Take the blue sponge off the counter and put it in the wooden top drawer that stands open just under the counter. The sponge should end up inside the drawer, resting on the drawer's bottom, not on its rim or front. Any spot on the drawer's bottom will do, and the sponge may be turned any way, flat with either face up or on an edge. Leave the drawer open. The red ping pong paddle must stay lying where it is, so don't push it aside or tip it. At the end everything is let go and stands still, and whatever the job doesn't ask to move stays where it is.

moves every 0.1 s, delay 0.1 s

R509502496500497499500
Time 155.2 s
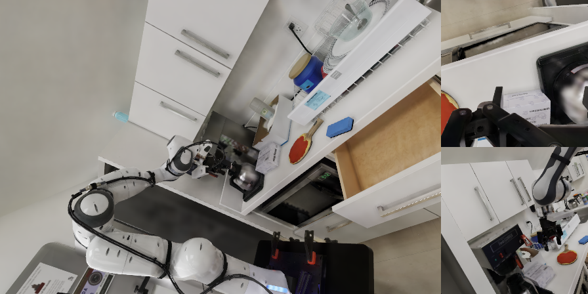C509 R392574498486597518425478563088e359465384

R519503492500493499500
R537506484499487498500
R551508477499483497500
R565511470498478496500
R574512466497474495500
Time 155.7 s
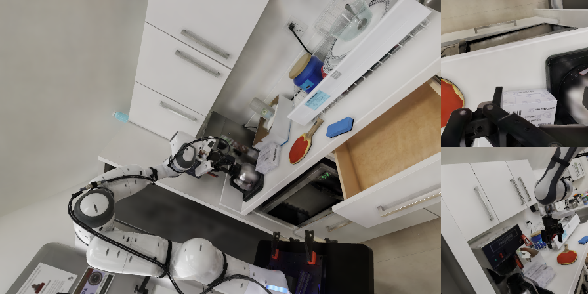C509 R401575494486598517418479554088e361465385

R578512465497472495500
R580512466497471495500
R580512467496470495500
R580512467496470495500
R580512468496470495500
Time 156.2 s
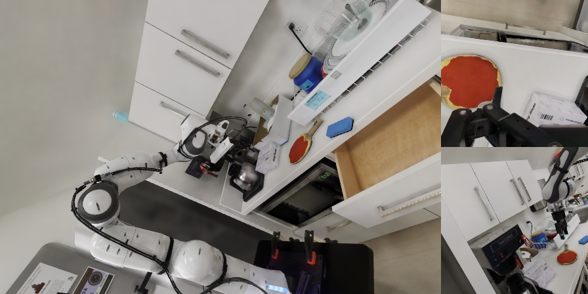C509 R430580481488599511404486524088e368465389

R580512468496470495500
R581512467496470495500
R581513467496470495500
R581515467496470495500
R581518467496470496500
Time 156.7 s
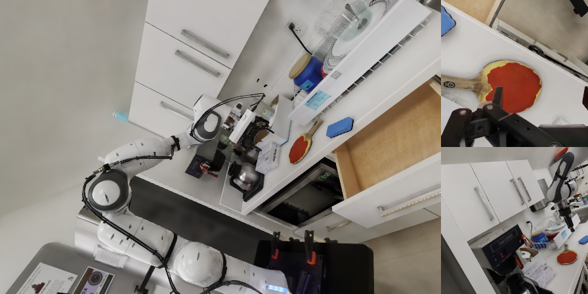C509 R459585468493600506401494488088e379469396

R580523468496470496500
R579528469496470495500
R574534473497471495500
R569538476497473495500
R559537481498480496500
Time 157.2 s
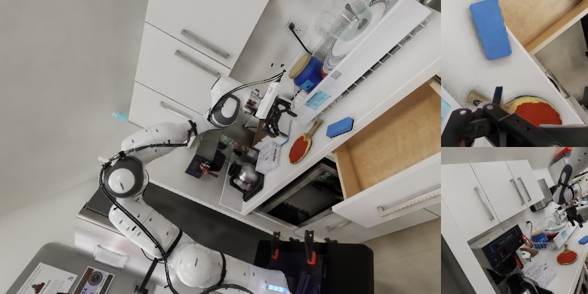C509 R486594456497600502411498454088e393475403

R550535485498487497500
R539529490499493498500
R531523494499496499500
R521513499
R514506502
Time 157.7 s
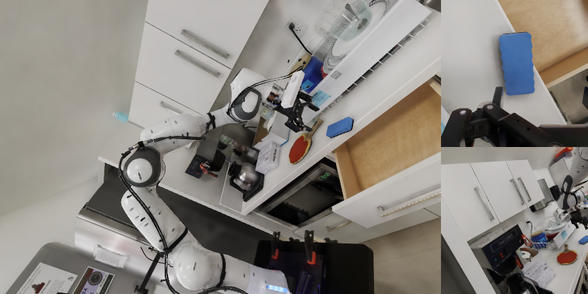C509 R500607449499600499417499444088e404483408

R510500503
R507498503
R505498502
R504499501
R503500500
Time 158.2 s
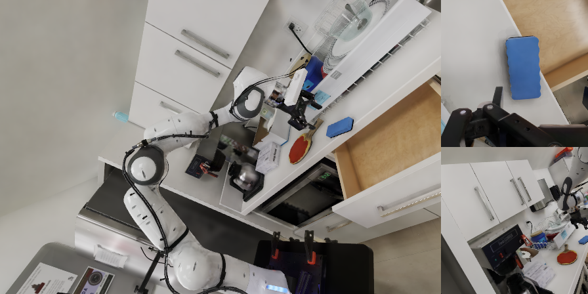C509 R503607450500600499418499443088e406485409

R502500500
hold
hold
hold
hold
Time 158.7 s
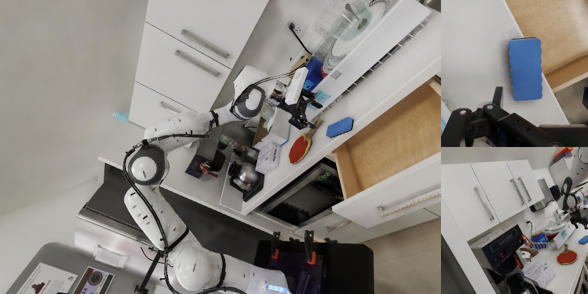C509 R503607450500600499418500442088e407486408

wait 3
R500510502500499500500
R501519503501498500500
R502534506501496500500
R505546508501494500500
R506550508501494499500
R506550507501495499500
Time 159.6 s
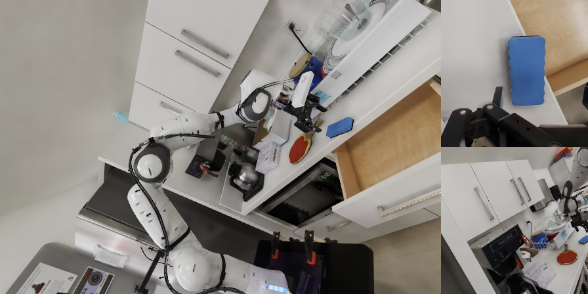C509 R503616451499600499421499439088e410489410

R506542505501497499500
R506535504
R506526504
R505520504
R504512503
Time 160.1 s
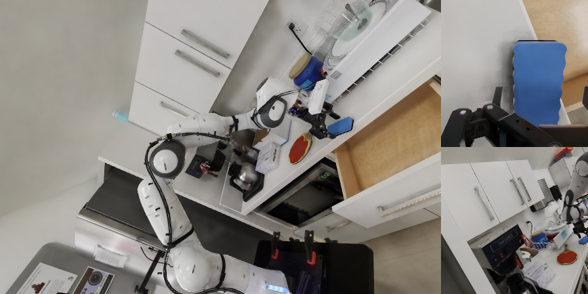C509 R503631452498600499423498436088e416497413

R504506503
R503501503
R503499503
R502499502
R502500502
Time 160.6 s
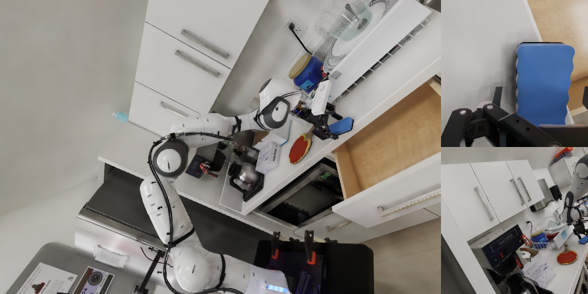C509 R504633452499600499423499436088e417498414

hold
hold
hold
hold
hold
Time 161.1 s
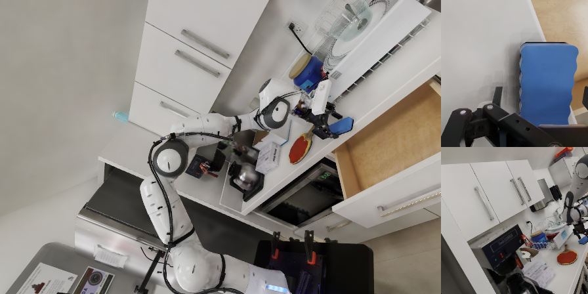C509 R505633453499600500423500436088e417498414

hold
R499500499500500500460
R499500499500500500460
R499500499500500500460
R499500499500500500460
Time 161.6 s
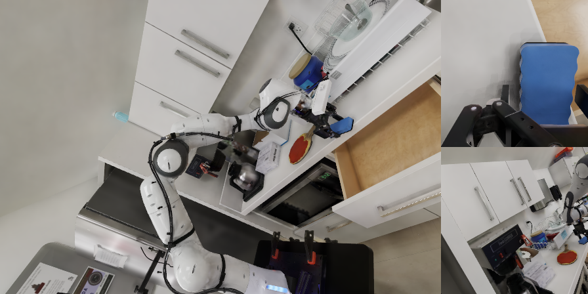C509 R505633453500600500423500436070e417499414

R498500500500500500460
R498500500500500500460
R498500500500500500460
R498500500500500500460
R498499500500500500460
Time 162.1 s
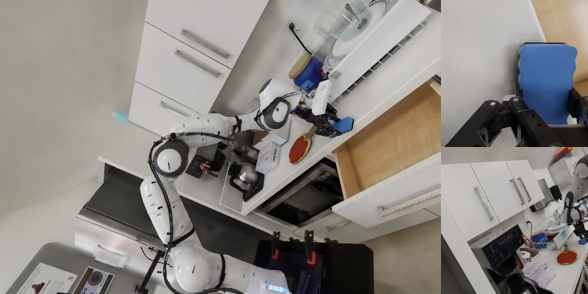C509 R505633453500600500423500436048e417498414

hold
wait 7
R500491499
R501482499
R500465494500505500490
R498451488499510500490
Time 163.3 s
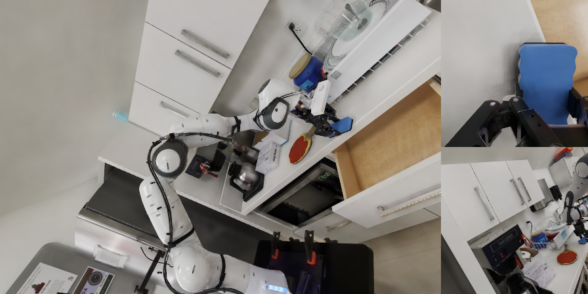C509 R504632453500600501423501436048e416497413

R492451468499521501490
R486456450499529501490
R481473435499534502490
R477487429499536502490
R478506432499537501490
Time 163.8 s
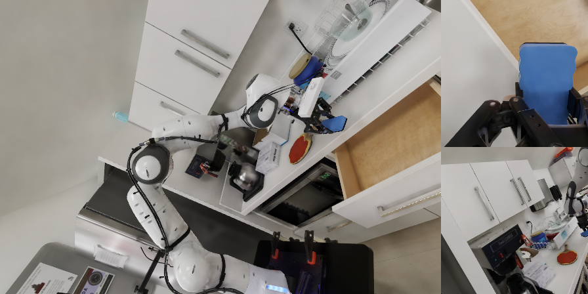C509 R502619439500600501409500459048e410488407

R482521438499537500490
R487540455499537499490
R493554469499538499490
R500564485499535499490
R506571494498532499490
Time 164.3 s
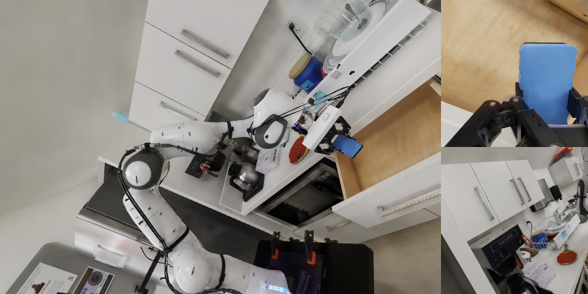C509 R494630419499600501400499503048e410486404

R510573499498522499490
R513572502498513499490
R517566504499507499490
R519560503500504499490
R519553503500503499490
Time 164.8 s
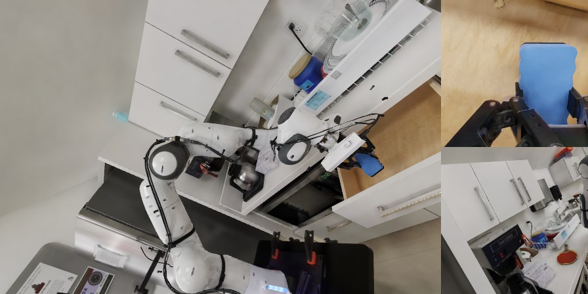C509 R492654418498600499403499524048e420499409

R519548503
R518541504
R517536505
R516528505
R516523504
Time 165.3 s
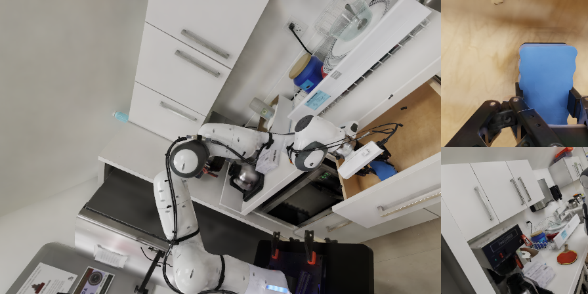C509 R492669417498600499403498525048e427511411

R515516504
R515510503
R514507503
R513505503
R512505503
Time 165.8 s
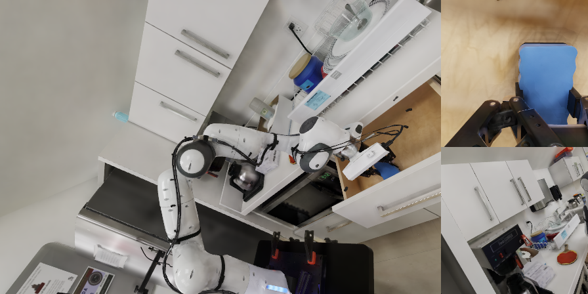C509 R493672418498600499403499525048e428514411

R511505503
R509506503
R506505502
R503504501
hold
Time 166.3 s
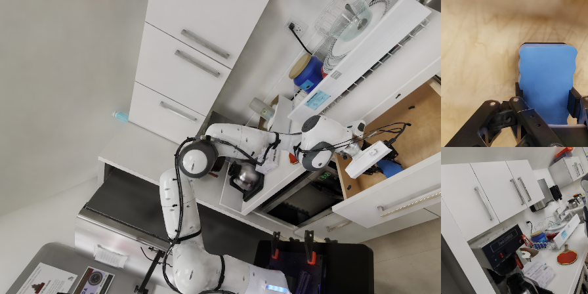C509 R496674418500600500403500526048e429516411

hold
hold
R498499500
R498499500
R498499500
R498499500
R498499500
R498499500
R498499500
R499499500
R499498500
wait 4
R500498500500500500540
R500497499500500500540
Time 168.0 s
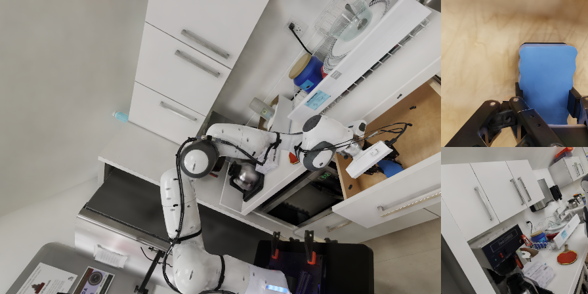C509 R496674419499600500404499526048e429517411

R500496499500500499540
R500494499500500499532
R499484499500500500523
R498475499500500500513
R497458498
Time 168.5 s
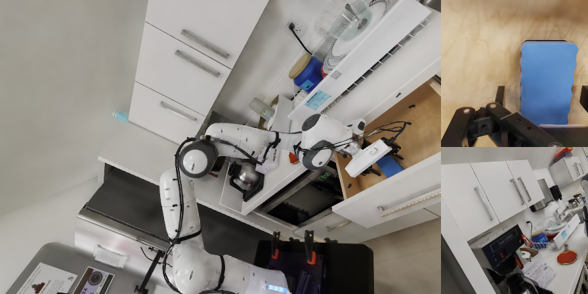C509 R497672419499600500404499526086e429515411

R496443496
R495429495
R493419495
R491417495
R490419495
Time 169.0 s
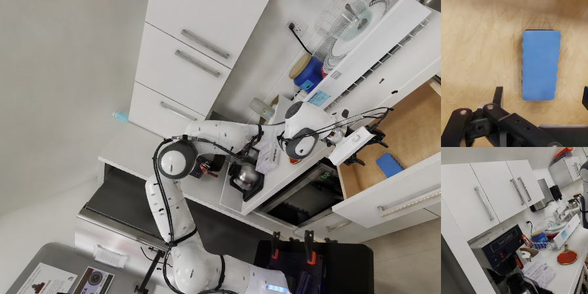C509 R499652420499600501404499527088e422502408

R489432494
R489444494
R491467494
R492484495
R495496495
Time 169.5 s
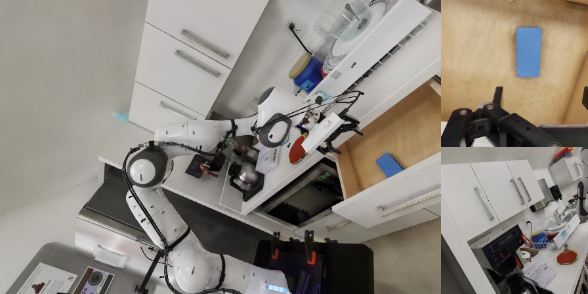C509 R497629420499600502404498527088e411487404

R497501495
R499502496
R500501496
R501500497
R501500498
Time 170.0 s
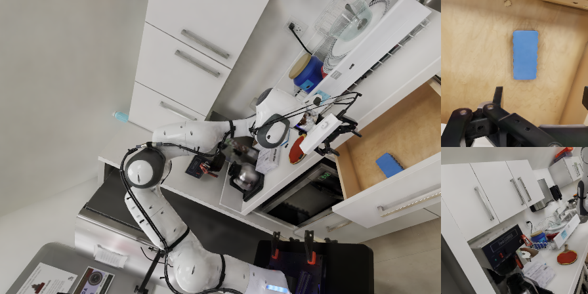C509 R496629419498600501404498527088e410486404

R502500499
hold
hold
hold
hold
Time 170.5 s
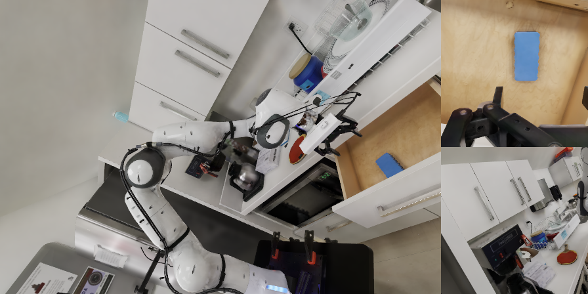C509 R496629418499600500404499526088e409486404

hold
hold
hold
hold
hold
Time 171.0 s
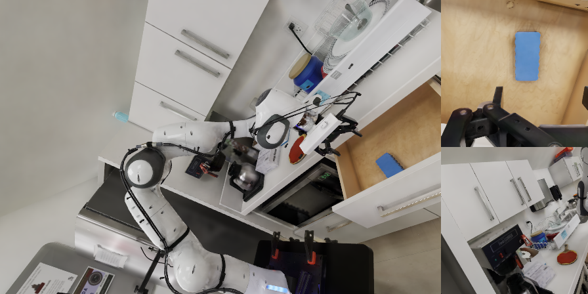C509 R496629418499600500404499526088e409486404

hold
hold
hold
hold
hold
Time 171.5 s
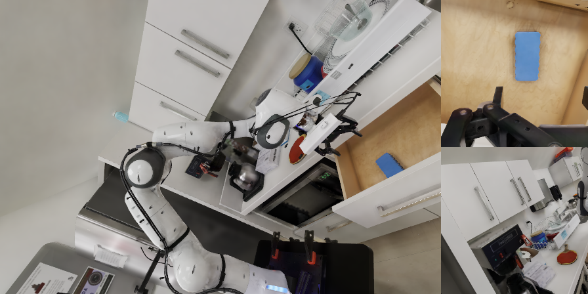C509 R496629418499600500404499526088e409486404

hold
hold
hold
hold
hold
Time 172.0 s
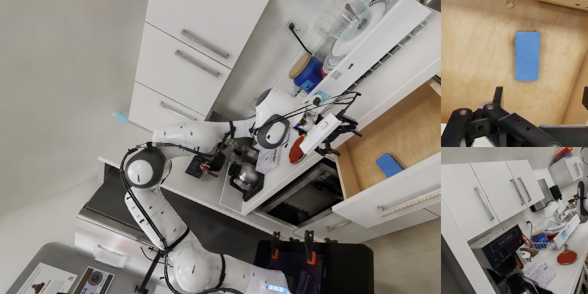C509 R496629418499600500404499526088e409486404

done
